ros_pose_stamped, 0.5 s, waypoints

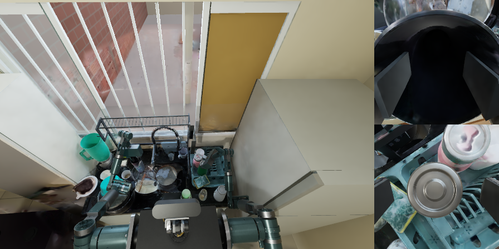R 514 -208 357, 22 31 -92, 83 -56 1, 80. L 518 335 437, -21 -15 -97, -12 -98 18, 47. Camera -73 -21 1544, 65 -4 -76, -6 -100 1
right_pose: {position: {x: 0.5145, y: -0.2084, z: 0.3566}, orientation: {x: -0.865, y: -0.462, z: -0.174, w: 0.088}}
right_gripper: {position: 0.0800}
left_pose: {position: {x: 0.5182, y: 0.3346, z: 0.4366}, orientation: {x: 0.989, y: -0.069, z: -0.099, w: 0.083}}
left_gripper: {position: 0.0475}

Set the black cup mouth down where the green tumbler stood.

right_pose: {position: {x: 0.5144, y: -0.2083, z: 0.3559}, orientation: {x: -0.867, y: -0.459, z: -0.172, w: 0.088}}
left_pose: {position: {x: 0.4408, y: 0.2463, z: 0.4342}, orientation: {x: 0.969, y: -0.099, z: -0.224, w: 0.040}}
left_gripper: {position: 0.0625}
